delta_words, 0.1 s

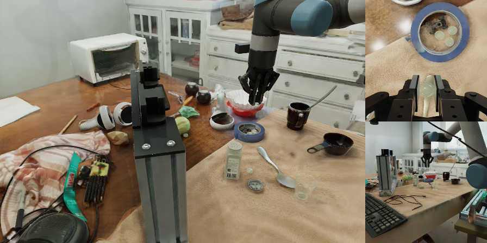R 223 332 701, 0 100 -1, 95 0 32, 15. Camera 498, -1 51 86, 100 2 0

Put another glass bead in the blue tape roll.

R right 14 down 60 away 33 cw 3 close 15
